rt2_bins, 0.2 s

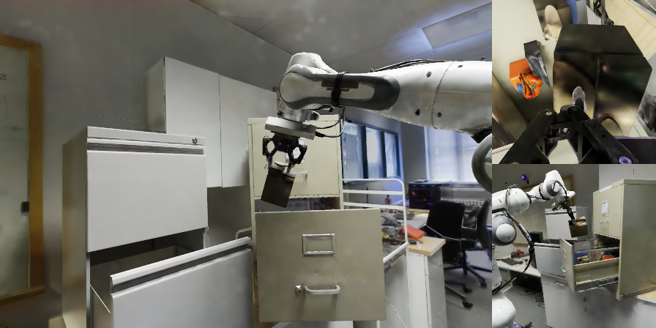R 600 -52 547, 47 -13 -87, 72 63 29, 50. Camera 46 514 542, 79 -62 4, -61 -79 -4

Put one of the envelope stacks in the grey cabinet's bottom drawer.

0 136 143 129 136 125 123 223
